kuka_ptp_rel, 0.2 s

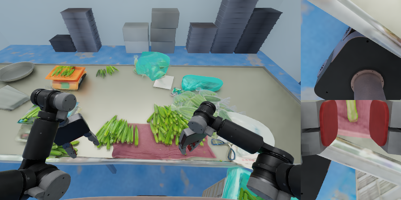R joints -60 102 -143 63 17 -91 -149, 410 -216 51, 0 1 -100, 34 -94 -1, 33. L joints -116 -107 103 -94 11 123 -47, 384 376 136, -1 0 -100, 53 -85 -1, 106. Torso joints 206. Base. Head 0 47. Camera 77 2 864, 69 1 -73, 1 -100 -1

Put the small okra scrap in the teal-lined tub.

R: PTP_REL {A1 -0.93, A2 -0.11, A3 -0.40, A4 -2.00, A5 -0.50, A6 2.57, A7 0.06}
R: GRIP(34.8)
